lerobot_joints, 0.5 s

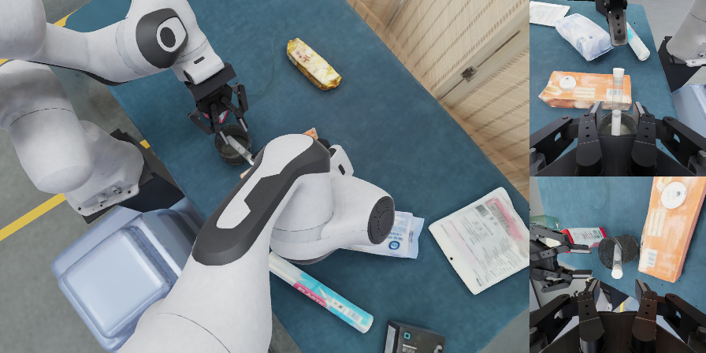R joints 9 -25 10 -162 56 123 -71, 287 -23 203, -17 62 -77, 4 -78 -63, 48. L joints -10 -26 6 -170 -59 127 84, 285 93 172, -4 -71 -70, -100 1 5, 42. Camera 189 -159 969, 11 15 -98, 80 -59 0
{"right_j1.pos": 8.8, "right_j2.pos": -24.7, "right_j3.pos": 10.3, "right_j4.pos": -161.7, "right_j5.pos": 56.2, "right_j6.pos": 123.3, "right_j7.pos": -70.9, "right_grip.pos": 56, "left_j1.pos": -9.6, "left_j2.pos": -25.8, "left_j3.pos": 5.8, "left_j4.pos": -170.0, "left_j5.pos": -58.6, "left_j6.pos": 126.9, "left_j7.pos": 84.3, "left_grip.pos": 49}

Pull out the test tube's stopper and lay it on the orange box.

{"right_j1.pos": 11.2, "right_j2.pos": -22.0, "right_j3.pos": 12.2, "right_j4.pos": -162.4, "right_j5.pos": 60.9, "right_j6.pos": 128.2, "right_j7.pos": -72.0, "right_grip.pos": 57, "left_j1.pos": -13.9, "left_j2.pos": -20.1, "left_j3.pos": 2.8, "left_j4.pos": -169.5, "left_j5.pos": -68.6, "left_j6.pos": 131.8, "left_j7.pos": 89.9, "left_grip.pos": 49}
